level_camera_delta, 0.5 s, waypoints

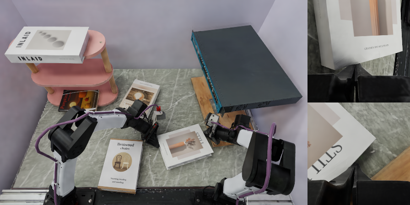R 240 817 381, -70 52 49, 49 -14 86, 0. L 12 813 322, 81 51 -30, 15 -67 -73, 0. Camera 844, -1 82 57, 100 1 0

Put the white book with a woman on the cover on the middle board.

R484493496500498505500 L510500506505499500500
